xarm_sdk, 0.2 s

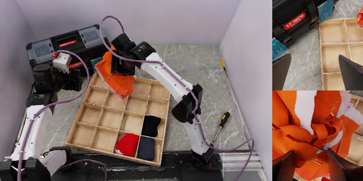R 362 69 221, 46 33 -82, 10 -94 -33, 54. L 337 277 225, 87 -26 -42, -29 -96 0, 89. Camera -180 16 949, 52 -3 -85, -2 -100 2
right.set_servo_cartesian([362.0, 69.2, 221.3, -158.3, -27.8, -4.6])
right.set_gripper_position(517)
left.set_servo_cartesian([337.3, 277.4, 224.7, 179.4, -65.2, -16.3])
left.set_gripper_position(850)

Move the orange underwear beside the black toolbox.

right.set_servo_cartesian([368.4, 72.6, 156.7, -166.8, -23.6, -2.5])
right.set_gripper_position(128)
left.set_servo_cartesian([337.4, 277.3, 224.9, 179.5, -65.3, -16.3])
